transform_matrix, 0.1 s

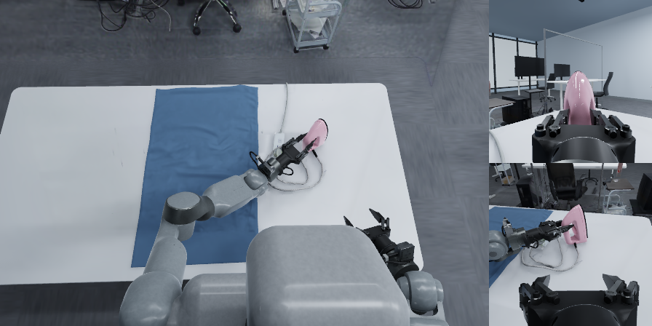R 297 -334 203, 78 23 -58, 26 -96 -2, 89. L 618 -233 100, 65 -76 3, -76 -65 -1, 37. Camera 31 48 1287, 38 -2 -93, -1 -100 2
right matrix: 0.566 0.262 0.782 0.297 0.134 -0.965 0.226 -0.334 0.813 -0.023 -0.581 0.203; gripper: 0.089
left matrix: -0.026 -0.756 0.654 0.618 0.022 -0.654 -0.756 -0.233 0.999 -0.005 0.033 0.100; gripper: 0.037

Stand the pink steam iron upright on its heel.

right matrix: 0.566 0.262 0.782 0.297 0.133 -0.965 0.227 -0.334 0.813 -0.024 -0.581 0.203
left matrix: -0.019 -0.757 0.653 0.616 0.018 -0.654 -0.757 -0.234 1.000 -0.003 0.026 0.098; gripper: 0.000
